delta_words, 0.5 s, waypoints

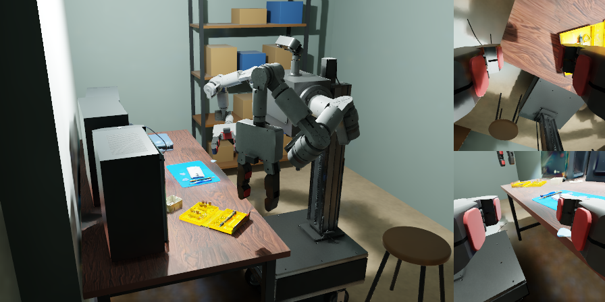R -7 782 2165, -7 17 -98, -99 12 9, 106. L 110 678 1338, 0 100 1, -68 -1 74, 106. Camera 852, 0 34 94, 100 0 0

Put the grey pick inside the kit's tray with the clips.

R left 5 down 13 near 2 ccw 10 tipleft 28 close 1 L right 0 tipaway 0 close 1
